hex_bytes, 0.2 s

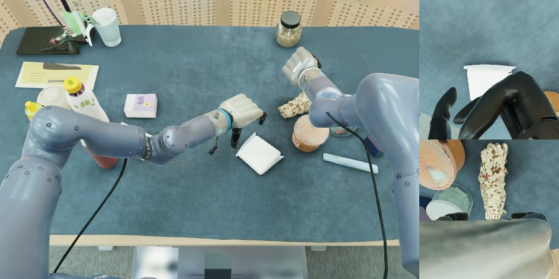R 254 765 550, 39 92 2, -48 19 85, 64, tips -16 84 130, -24 138 143, -35 75 101, -46 77 80, -64 76 77. L 82 804 412, 24 94 -24, 69 0 72, 90, tips 5 71 142, 14 151 145, 28 73 101, 37 82 77, 52 86 66. Camera 872, -2 90 44, 100 2 0

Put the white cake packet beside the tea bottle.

8008008008008008004D880080080080080080080080080080080080080080080081A8049527FB806808006800800800800800800800800800800800800800800800
